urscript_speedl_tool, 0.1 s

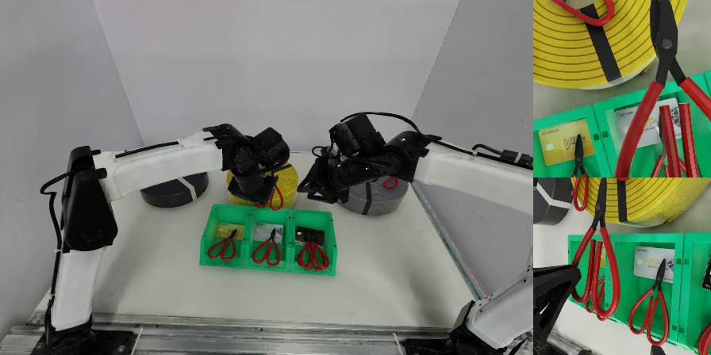R 99 429 451, -57 74 36, 78 63 -6, 30. L -22 485 487, 11 90 43, 93 5 -35, 8. Camera 662, 1 65 76, 100 -1 0

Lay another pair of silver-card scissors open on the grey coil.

speedl(in_tool([0.000, 0.000, 0.000, 0.00, 0.00, 0.00]), a=5) # right
rq_move(172) # right
speedl(in_tool([0.000, 0.000, 0.000, 0.00, 0.00, 0.00]), a=5) # left
rq_move(255) # left
